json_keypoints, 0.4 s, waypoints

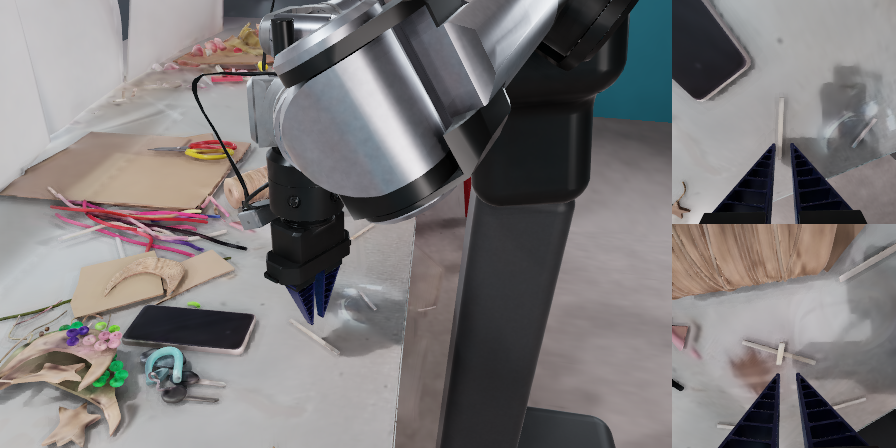R 287 -68 38, 0 0 -100, -73 -68 0, 20. L 210 246 38, 0 0 -100, -51 -86 0, 19. Camera 71 831 520, 16 -85 -50, -98 -19 0
{"right": {"points": [287.2, -67.6, 157.6, 301.3, -54.1, 37.6, 272.4, -81.1, 37.6]}, "left": {"points": [209.7, 246.1, 158.3, 200.1, 229.7, 38.2, 219.7, 262.9, 38.3]}}

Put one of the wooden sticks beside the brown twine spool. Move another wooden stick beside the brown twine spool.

{"right": {"points": [291.6, -62.5, 153.4, 307.3, -51.8, 33.3, 275.3, -73.6, 33.4]}, "left": {"points": [209.1, 249.1, 155.4, 198.5, 233.3, 35.3, 220.1, 264.9, 35.4]}}
